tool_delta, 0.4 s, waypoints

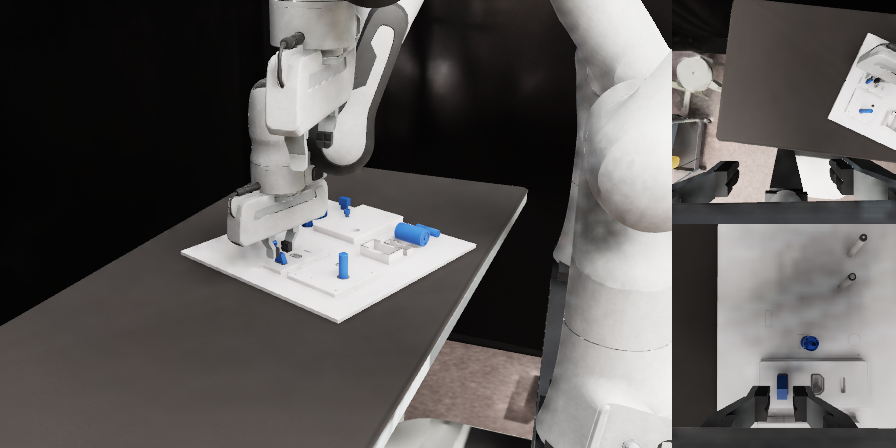R -95 489 1132, 0 100 1, 67 0 74, 20. L -25 214 772, -1 100 -1, 27 1 96, 78. Camera 530, 0 37 93, 100 0 0

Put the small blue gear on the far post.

R522540473500499500514
